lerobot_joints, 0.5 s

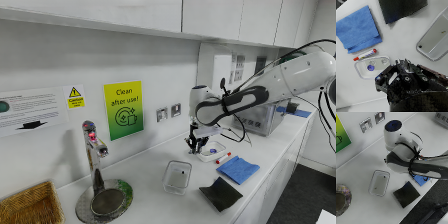R joints 1 20 9 -101 -7 121 34, 639 86 87, 1 -7 -100, 36 93 -6, 23. Camera 165 658 555, 74 -59 -33, -62 -78 1
{"j1.pos": 0.7, "j2.pos": 20.3, "j3.pos": 9.0, "j4.pos": -100.8, "j5.pos": -7.3, "j6.pos": 121.2, "j7.pos": 33.5, "grip.pos": 27}

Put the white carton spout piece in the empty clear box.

{"j1.pos": -5.5, "j2.pos": 17.8, "j3.pos": 11.2, "j4.pos": -103.8, "j5.pos": -6.9, "j6.pos": 124.2, "j7.pos": 3.6, "grip.pos": 0}
